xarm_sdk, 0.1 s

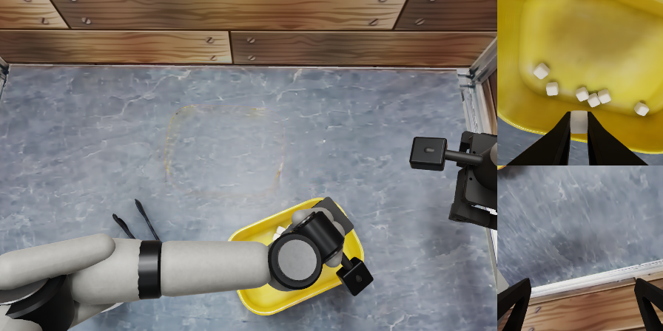R 423 -333 207, -1 0 -100, 96 -27 -1, 89. L 362 -106 100, 8 6 -100, -64 77 -1, 14. Camera 254 -24 777, 33 4 -94, 4 -100 -3
right.set_servo_cartesian([422.6, -332.9, 206.9, -179.5, 0.3, 74.2])
right.set_gripper_position(844)
left.set_servo_cartesian([362.0, -106.2, 100.1, -179.5, 5.5, -139.9])
left.set_gripper_position(129)

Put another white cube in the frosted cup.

right.set_servo_cartesian([422.7, -332.9, 206.9, -179.4, 0.3, 74.2])
right.set_gripper_position(843)
left.set_servo_cartesian([364.0, -101.5, 133.4, -180.0, 5.8, -139.0])
left.set_gripper_position(77)
